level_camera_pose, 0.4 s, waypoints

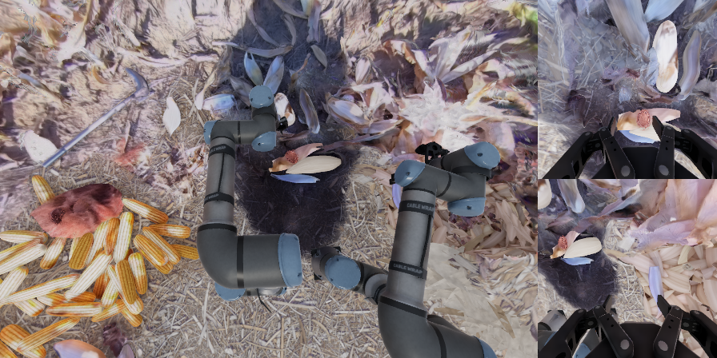R 541 890 142, -15 98 -9, 99 14 -9, 87. L 62 996 362, 18 98 -6, 91 -14 40, 73. Camera 1144, 4 98 17, 100 -4 0
R635723286485598491599514491087 L516749341518598494591486540073

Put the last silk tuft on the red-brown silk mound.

R635723285486599491599514491087 L537751328519598491591486540074
